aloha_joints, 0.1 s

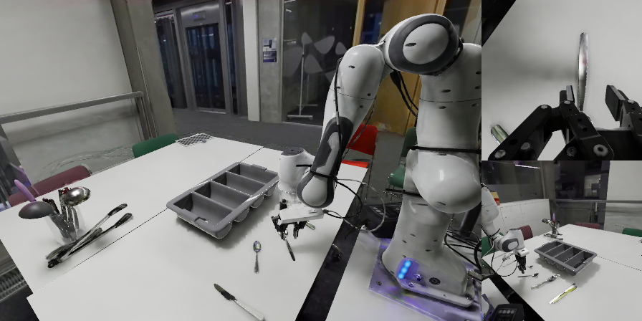R joints 15 6 0 -161 2 167 59, 360 92 62, 0 0 -100, 72 70 0, 40. Camera 74 717 689, 56 -71 -42, -80 -60 -6
[0.263, 0.109, -0.005, -2.803, 0.043, 2.919, 1.026, 0.45]

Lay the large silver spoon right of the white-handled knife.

[0.257, 0.170, 0.000, -2.793, 0.053, 2.971, 1.015, 0.32]
